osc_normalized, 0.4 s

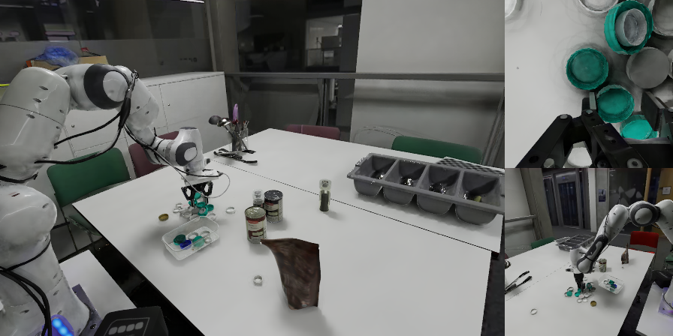R 586 215 18, -2 -1 -100, -91 40 2, 50. Camera 29 -668 628, 65 64 -41, 68 -73 -6

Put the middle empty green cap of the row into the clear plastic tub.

[0.003, 0.001, 0.004, 0.000, 0.000, 0.000, -0.14]
